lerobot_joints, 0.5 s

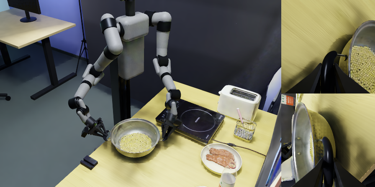R joints 40 16 59 -106 64 69 -33, 281 -418 71, 83 27 -49, -37 -38 -85, 14. L joints -1 -12 -27 -71 3 39 -23, 518 -180 72, 30 -73 -61, -61 -64 47, 19. Torso joints 720. Base. Camera 1219 -1014 1107, -61 56 -56, 68 73 0
{"right_j1.pos": 40.4, "right_j2.pos": 16.1, "right_j3.pos": 58.8, "right_j4.pos": -105.7, "right_j5.pos": 64.3, "right_j6.pos": 69.2, "right_j7.pos": -33.3, "right_grip.pos": 16, "left_j1.pos": -1.4, "left_j2.pos": -12.3, "left_j3.pos": -26.6, "left_j4.pos": -70.7, "left_j5.pos": 3.2, "left_j6.pos": 39.5, "left_j7.pos": -22.9, "left_grip.pos": 21, "t1.pos": 720.0, "forward.pos": 0.0, "left.pos": 0.0, "turn_left.pos": 0.0}

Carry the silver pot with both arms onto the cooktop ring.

{"right_j1.pos": 38.4, "right_j2.pos": 9.8, "right_j3.pos": 66.1, "right_j4.pos": -115.0, "right_j5.pos": 69.1, "right_j6.pos": 80.8, "right_j7.pos": -24.4, "right_grip.pos": 0, "left_j1.pos": -1.0, "left_j2.pos": -8.2, "left_j3.pos": -28.1, "left_j4.pos": -84.7, "left_j5.pos": 8.0, "left_j6.pos": 50.9, "left_j7.pos": -20.4, "left_grip.pos": 0, "t1.pos": 720.0, "forward.pos": 0.0, "left.pos": 0.0, "turn_left.pos": 0.0}
